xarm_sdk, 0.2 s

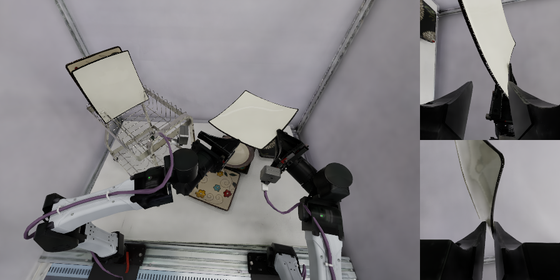R 280 -243 453, 76 64 12, -8 -10 99, 11. L 236 -104 443, 86 -51 -9, -3 -21 98, 49. Camera -99 -57 874, 64 3 -77, 6 -100 1
right.set_servo_cartesian([280.1, -242.6, 452.9, 83.1, -1.5, 130.3])
right.set_gripper_position(99)
left.set_servo_cartesian([236.2, -103.5, 442.5, 95.0, -11.4, 58.5])
left.set_gripper_position(463)

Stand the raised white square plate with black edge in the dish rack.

right.set_servo_cartesian([279.0, -240.9, 453.3, 83.0, -1.2, 130.9])
right.set_gripper_position(0)
left.set_servo_cartesian([239.6, -88.0, 438.1, 95.0, 3.9, 58.6])
left.set_gripper_position(470)
